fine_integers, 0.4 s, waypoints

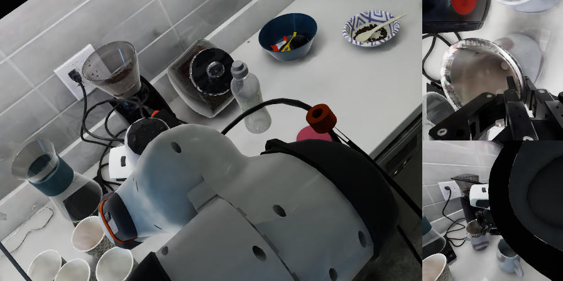R 407 487 106, 23 43 -87, -43 -76 -49, 14. Camera -1 -1 846, 54 39 -75, 23 -92 -31
40672,48679,10572,-25589,6666,-1693,1436

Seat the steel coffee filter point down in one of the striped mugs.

40315,48054,10142,-25652,6846,-1629,3637
